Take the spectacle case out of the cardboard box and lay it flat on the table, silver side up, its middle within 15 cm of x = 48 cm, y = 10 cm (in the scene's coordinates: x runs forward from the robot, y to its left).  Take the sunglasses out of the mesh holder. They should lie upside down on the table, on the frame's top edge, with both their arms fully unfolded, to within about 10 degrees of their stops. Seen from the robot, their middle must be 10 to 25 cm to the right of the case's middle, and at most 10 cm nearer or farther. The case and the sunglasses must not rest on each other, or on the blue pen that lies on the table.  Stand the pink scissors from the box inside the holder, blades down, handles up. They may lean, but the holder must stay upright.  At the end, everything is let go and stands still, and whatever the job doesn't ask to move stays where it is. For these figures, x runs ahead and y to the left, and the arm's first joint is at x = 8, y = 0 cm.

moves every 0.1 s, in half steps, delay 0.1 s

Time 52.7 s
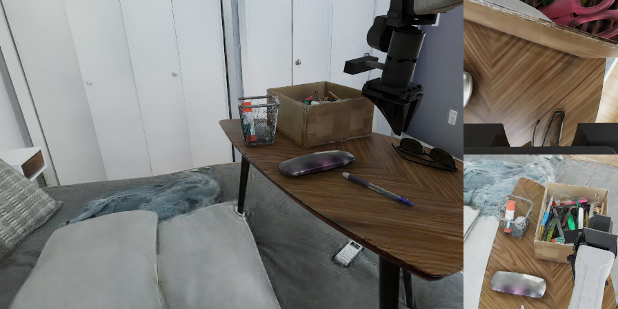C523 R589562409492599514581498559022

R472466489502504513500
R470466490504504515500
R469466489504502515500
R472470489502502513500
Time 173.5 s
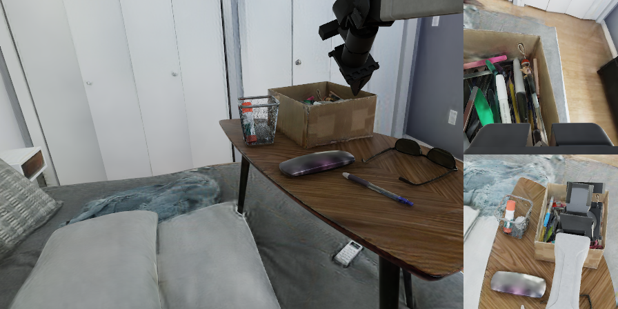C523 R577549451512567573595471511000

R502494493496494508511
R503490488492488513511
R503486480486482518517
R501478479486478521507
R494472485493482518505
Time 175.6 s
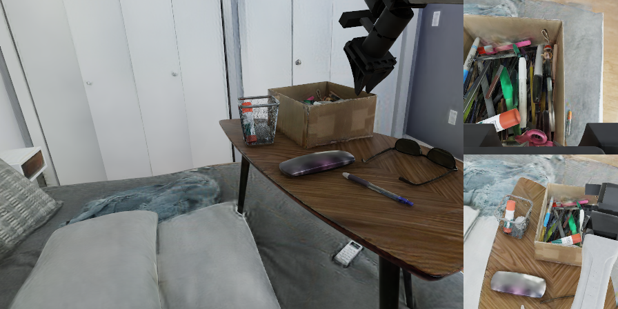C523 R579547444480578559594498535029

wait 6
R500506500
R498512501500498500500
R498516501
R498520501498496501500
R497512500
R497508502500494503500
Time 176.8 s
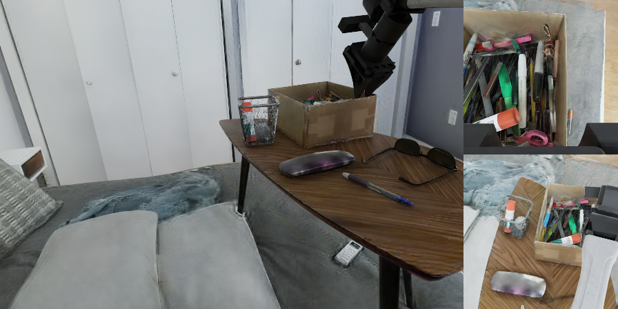C523 R579550444480579558593498536029

R498514501
R498516501
R500518503500496503500
R500520503
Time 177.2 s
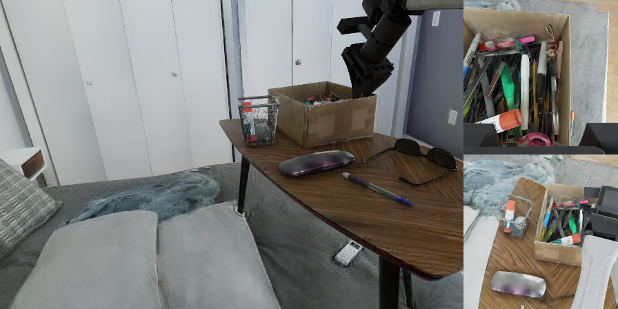C523 R578551445478578558593499538029

R502516499
R504506499
R504500499
R506500501
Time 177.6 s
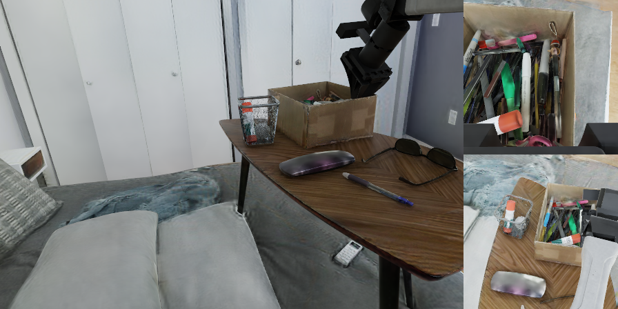C523 R577553445476579557592499539029

R506498498
R506496498
R506496498
R506494498
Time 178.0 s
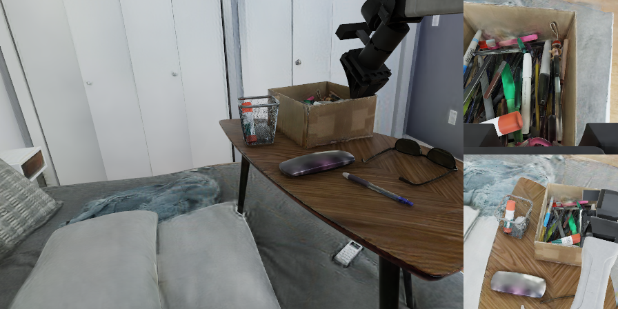C523 R577554445476578557592500539029

R506494498
R506494498
R506494498
R506494498
R506494498
R506494498
R504494499
R504494499
R503494498
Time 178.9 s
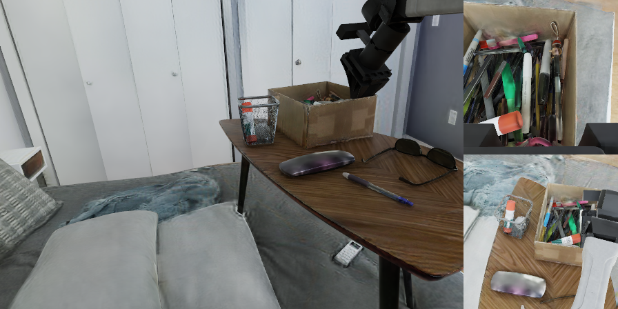C523 R577554445475578557592500540029

R502494499
R503494500
R501496502
R501494502
R501496502
R501496502
R501496502
R501496502
R501498502
R502500503
R502504503
R502506503
R502508503
R502512503
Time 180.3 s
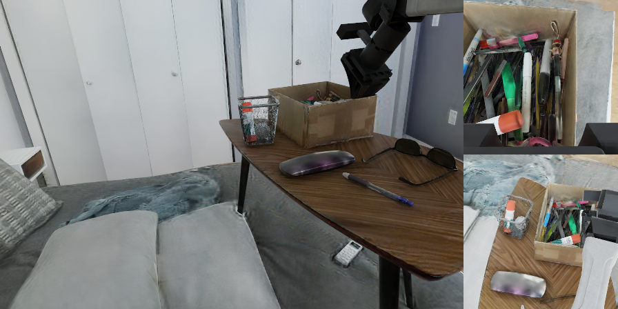C523 R577554445475578557592500540029

R502510503
R502510503
R502510503
R502510503
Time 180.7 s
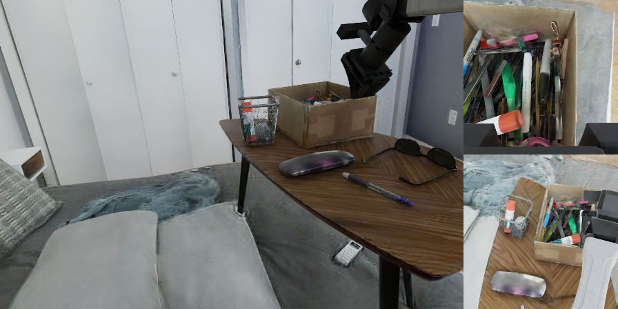C523 R577554445475578557592500540029

R501510504
R502510503
R502510503
R502510503
R501510502
R500510500
R500508500
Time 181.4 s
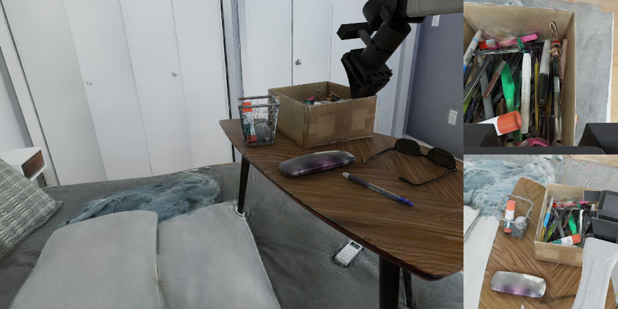C523 R578554445475578558592500539029

R500508500
R500508500
R500508500
R500506500
R500506500
R500506500
R500506500
R500506500
R500506500
R500506500
R500506500
R500506500
R500504500
R500504500
R498506501
R498508504
R498510504
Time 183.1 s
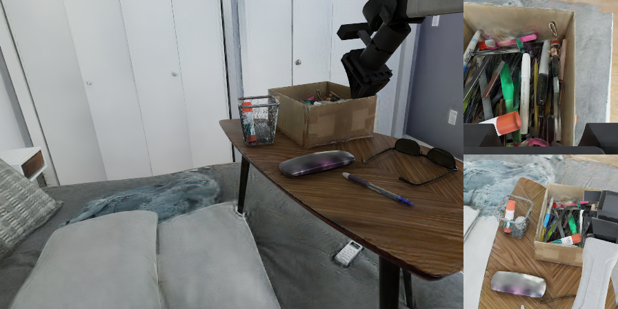C523 R578554445475578558592500539029

R496510505
R498510504
R497508502
R497508502
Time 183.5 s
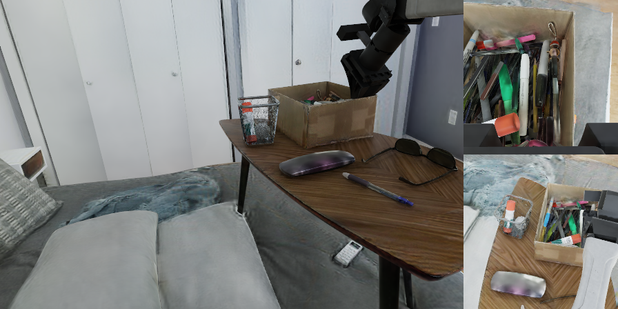C523 R578554446476578558592500539029

R497508502
R497508502
R496508501
R497508500
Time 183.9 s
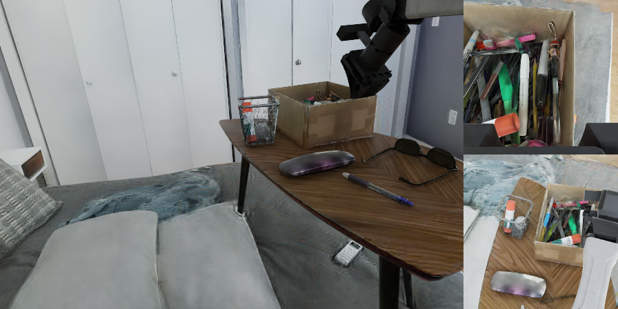C523 R578554446476578558592500539029

R497508500
R497508500
R497508500
R497508500
R497508500
R497508500
R499508498498498501495
R499506498498498501495
R497506500498498501495
R502506499499500498495
R500506500499500498495
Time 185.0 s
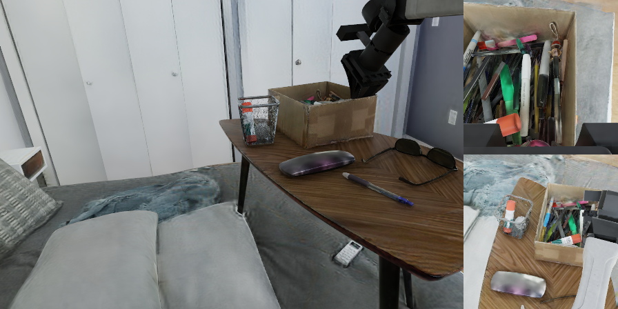C523 R577555446475578557592501539025

R500506500499500498495
R500506500499500498507
R503506500
R502506499
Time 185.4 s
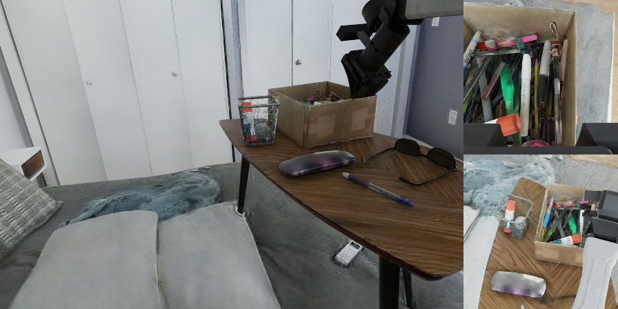C523 R577555446475578557592501540024

R500506500
R500506500
R501506502
R501506502
R500504500
R502502499
R502500499
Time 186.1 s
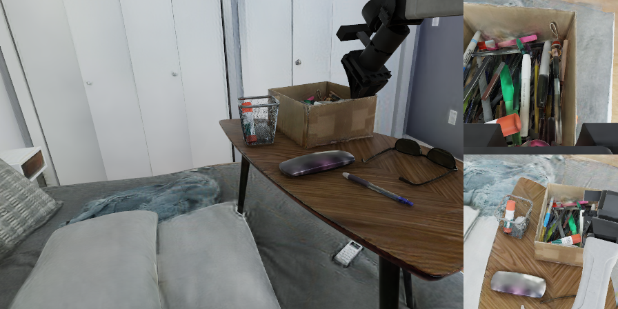C523 R577555446475578557592501540024

R502498499
R502494499
R500492497
R500490497
R500490497
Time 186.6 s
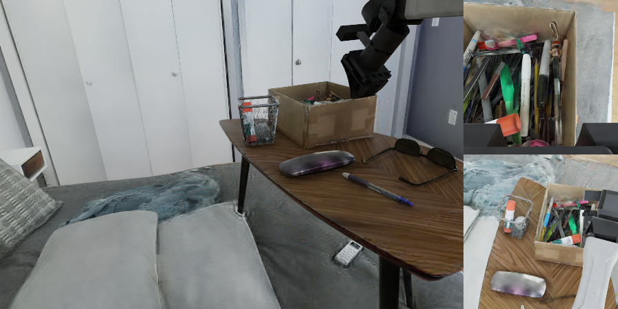C523 R577555446475578557592501540024

R500490497
R500490497
R500490497
R500490497
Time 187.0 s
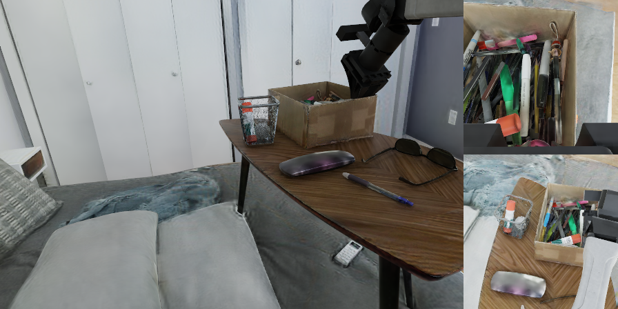C523 R577555446475578557592501540024

R500490500
R500490500
R500490500
R500490500
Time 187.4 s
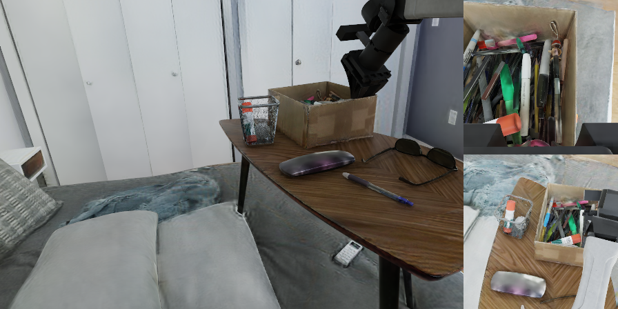C523 R577555446475579556592501539024

R500490500
R500492500
R500492500
R500492500
R500492500
R500492500
R500492500
R500492500
R500492500
R500492500
R500492500
R500492500
R500494500
R500494500
R500494500
R500494500
R500490500
R500488500503500500500
R500484500
R500482500505500504500
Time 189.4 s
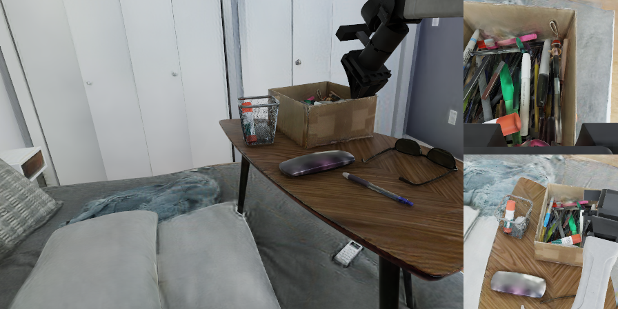C523 R577554446476579556592500539024

R500478500507500502500
R500478500507498502500
R498474501505500504500
R498472501506500505500
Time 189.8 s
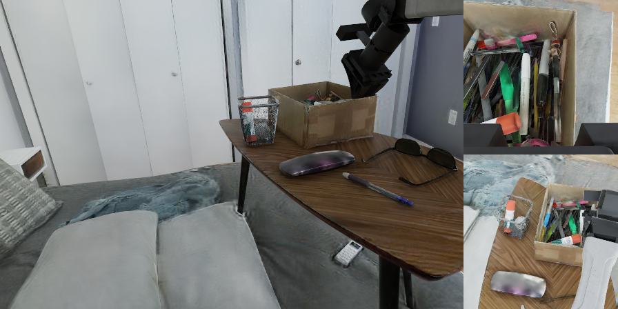C523 R578554446476578557592500539024

R497472502506500505500
R497472502506500505500
R497474502506498505500
R496474501505498506507
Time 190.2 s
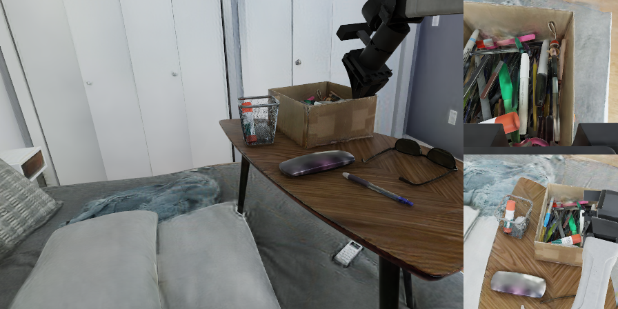C523 R578554446477578558592499539022

R494476502505498506500
R492476503506498508500
R492476503505498506507
R492478503505498506500
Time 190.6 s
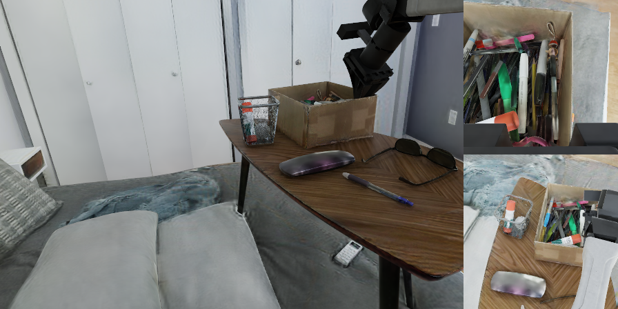C523 R579553445477578558592498539019

R492486503505498506507
R492490503502498506500
R500500500500500500500
R500500500500500500495
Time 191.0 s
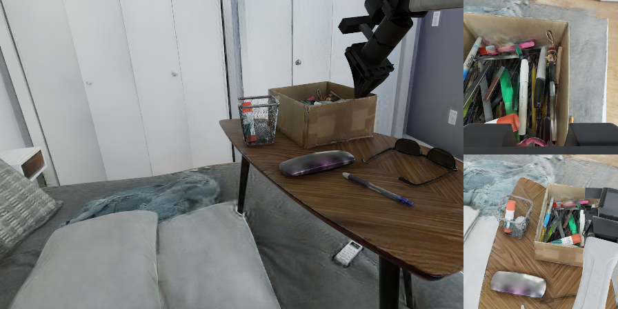C523 R578550446476576560592498539015

R501500502500500500495
R500500500500500500495
R496500501500500500495
R496502501500500500495
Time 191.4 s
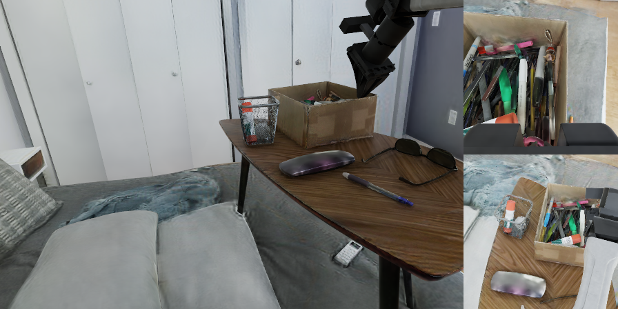C523 R579550446477576560592498538004

R496502501
R496502501
R493500498499508498513
R494496495498518497513
R495496494498528494522
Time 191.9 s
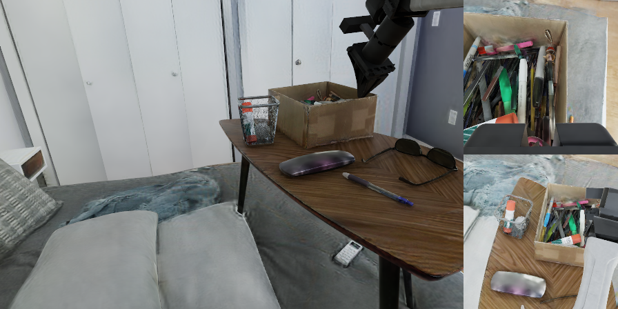C523 R579550446477577560593499537009

R494494495498534491510
R487492492498534491518
R485494494501534492510
R492506499501526494506
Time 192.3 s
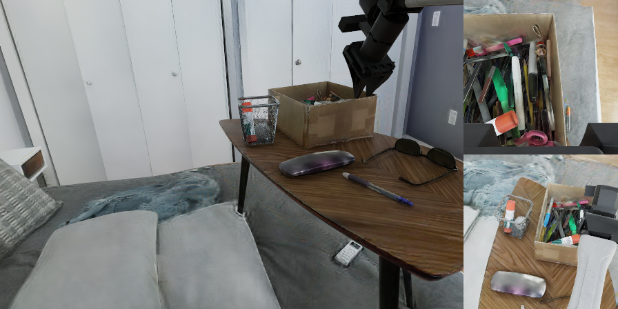C523 R579549444488579561597496524034

R500514500498518494500
R504514499499512496500
R501512502499508496500
R498516501498506497500
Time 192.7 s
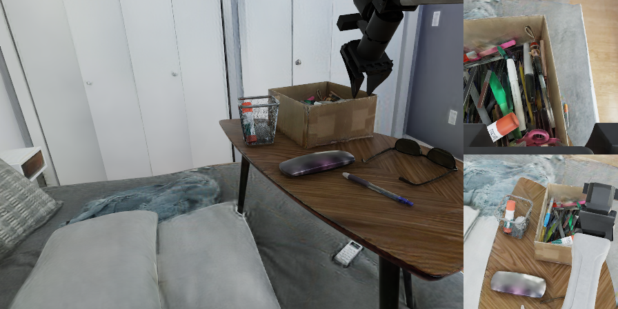C523 R578548444494578562599495516036

R497516500
R494514502
R494516505
R496522501
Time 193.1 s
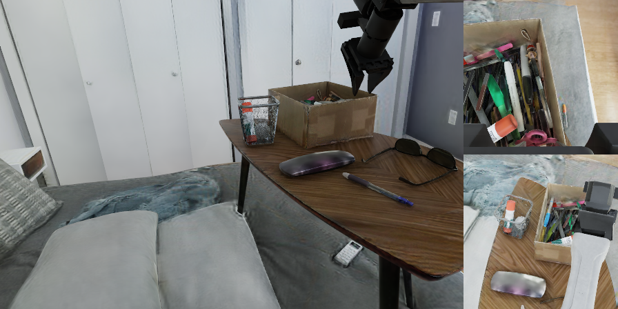C523 R579547444496578563599494514036

R499526498
R502522499
R502516499
R502510499
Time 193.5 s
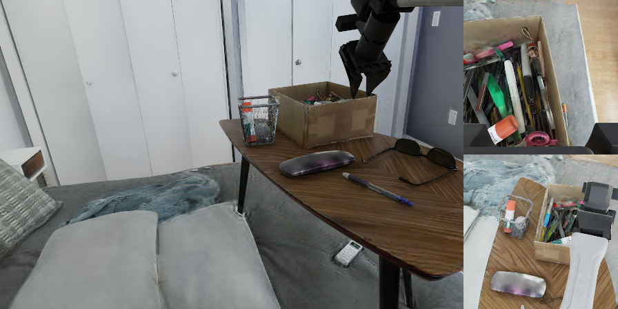C523 R578549444496579562599494514036

hold
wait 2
R498500501
R498504504503500500500
R498508507
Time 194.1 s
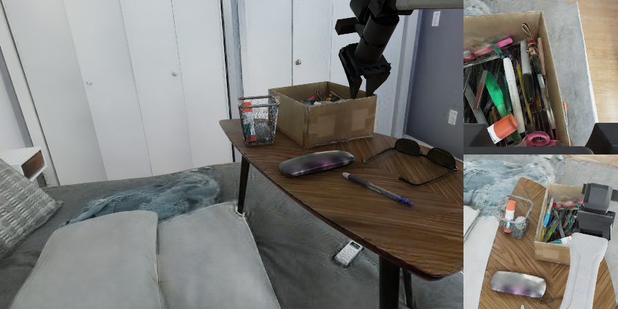C523 R578550444496579561599494514036

R498514504
R500512503500500497500
R497516502
R496518505500500497500
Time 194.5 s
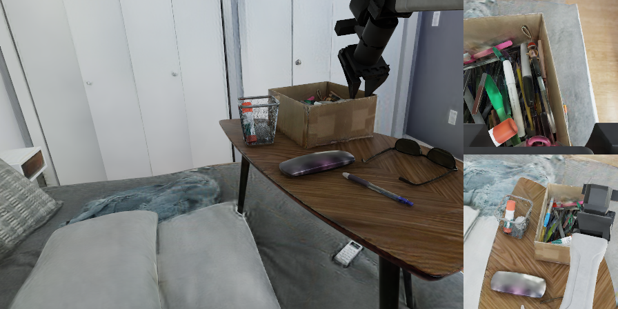C523 R578551445497578562599494514036

R496522505502500496500
R496526505
R497530500498502497500
R497516500
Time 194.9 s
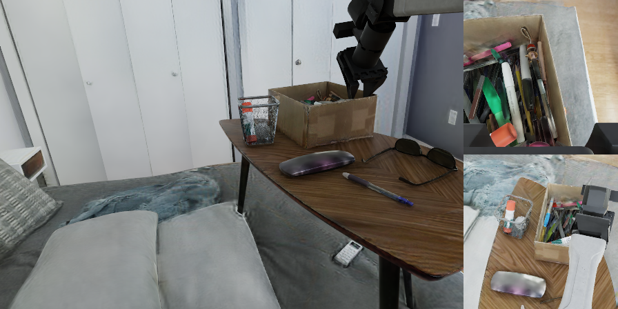C523 R578552447497577564599493513036

R499516498
R498516497
R498514497
R498514497
R498514497
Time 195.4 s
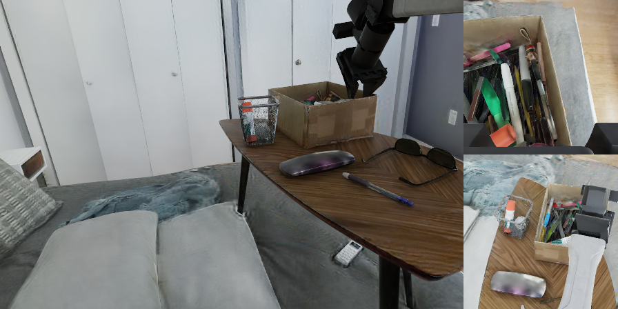C523 R578553447498577564599492512036

R498512497
R497506500
R499504498
hold
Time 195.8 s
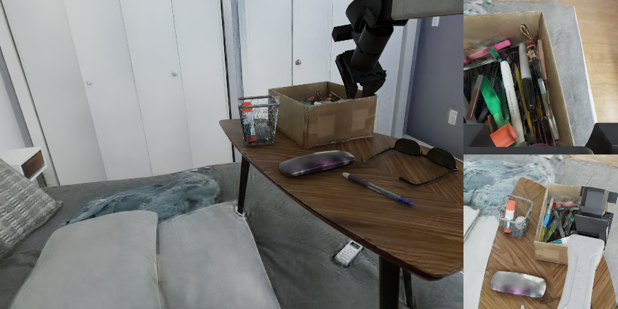C523 R577554447498577564599492512036

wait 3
R499504498
R496506498
R496506498
R495504496
R494504499
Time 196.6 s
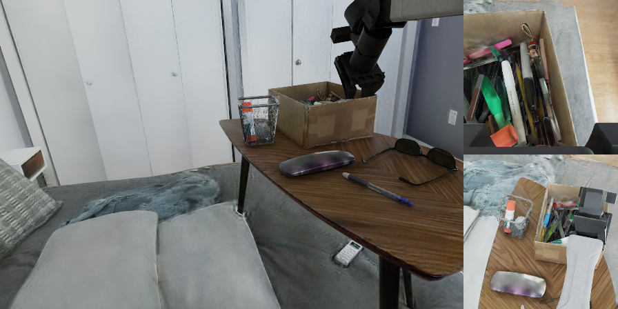C523 R577555447498577564599492512036

R494504499
R492504499
R490504500
R490504500
R490504500
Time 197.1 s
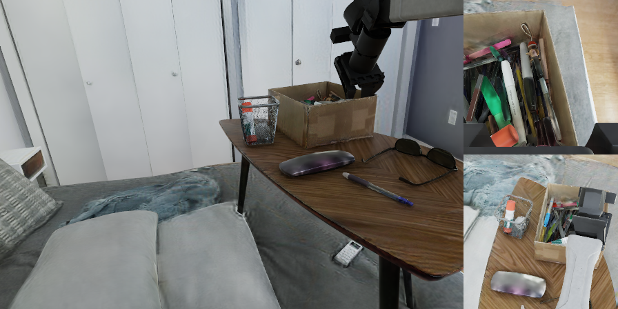C523 R577555447499577564599491512036

R490504500
R490504500
R490504500
R490504500
R493502500
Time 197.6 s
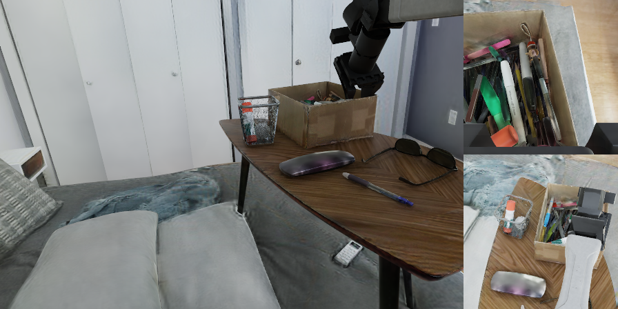C523 R577555447500577564599490511036

R493502500
R493502500
R493502500
R493502500
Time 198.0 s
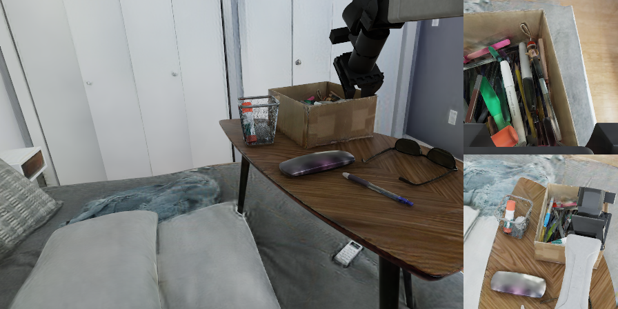C523 R577555447500577564599490511036

R494502499
R494500499
R493502498
R494502499
R494502499
R494502499
R494500499
R494500499
R494500499
R496500498
R496500498
R496502498
R496502498
R496500498
R496500501
R494500502
R494500505503498500500
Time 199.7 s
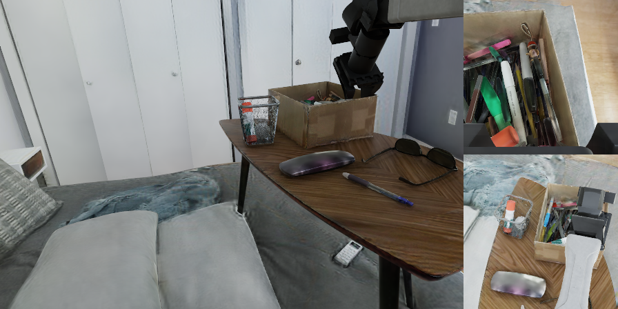C523 R576555447500577564599491511037

R494498505
R494500505
R494500505504498499500
R493498508
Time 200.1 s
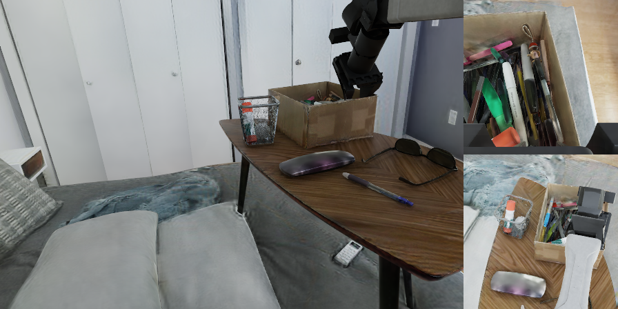C523 R576555448499576564599491512037

R495500506
R512492506504504495500
R514492509504504495500
R516494508504504495500
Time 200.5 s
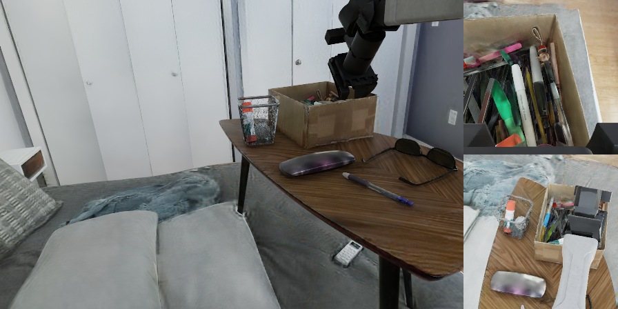C523 R573556448496576565599493514037

R516492508504506495500
R516494505504506495500
R518492507504506495500
R518494504504506495500
R519494506504506495500
R518494504504506495500
R518494504502506493500
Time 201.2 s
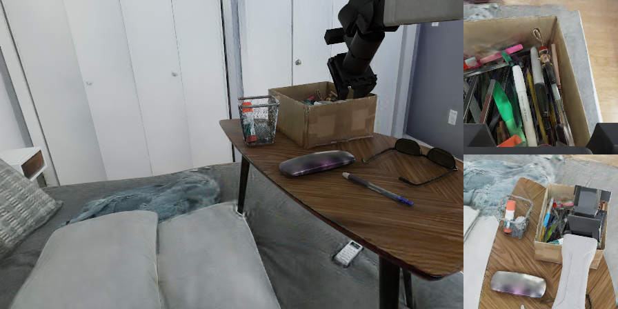C523 R572556449496575566599493514037

R517494502502504493500
R517492502502504496500
R516492501
R514492502
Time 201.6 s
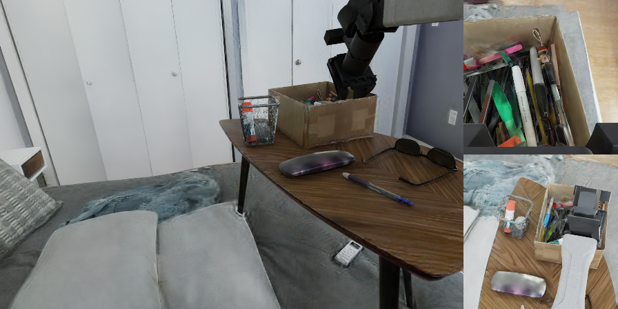C523 R572556449496575566599493514037

R513492500
R513492500
R511492502
R508492501
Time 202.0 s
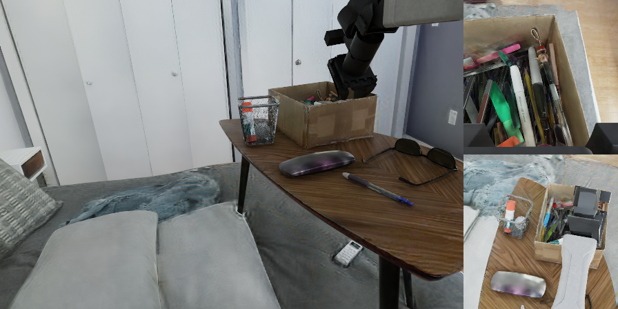C523 R573556449497575566599492513037

R506490501
R503490500
R500490500
R500490500
R500490500
R500490500
R500490500
R498490501
R498490501
R498490501502502503500
R498490501503506508500
R497492502503510510495
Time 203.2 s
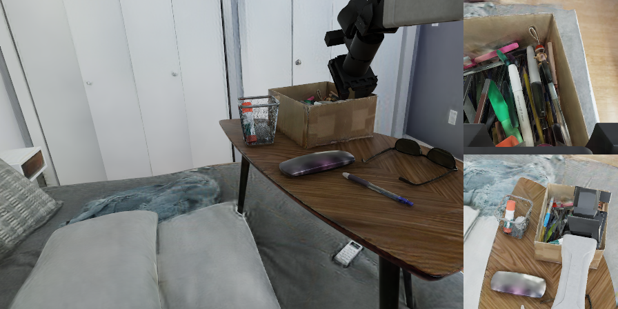C523 R573557448498575566599491512037

R498492504502512513495
R496494505504514515500
R495494506505514516500
R493496508505510514500
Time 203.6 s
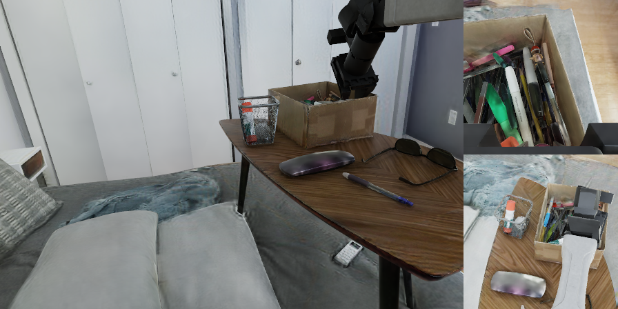C523 R574556449500575566600494507031

R492496506504506512500
R492496506504504509500
R490496507505502506500
R490496507505502506500
